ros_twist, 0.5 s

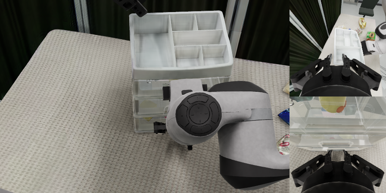R 443 47 29, 54 12 -83, 28 -96 4, 36. L 568 181 279, 17 -58 -80, -96 -30 1, 38. Camera -130 0 769, 65 16 -74, 23 -97 0

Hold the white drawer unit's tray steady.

right_twist: {linear: {x: 0.012, y: 0.004, z: -0.001}, angular: {x: 0.00, y: 0.00, z: 0.00}}
right_gripper: {position: 0.036}
left_twist: {linear: {x: 0.012, y: -0.035, z: -0.047}, angular: {x: 0.01, y: 0.00, z: 0.00}}
left_gripper: {position: 0.038}
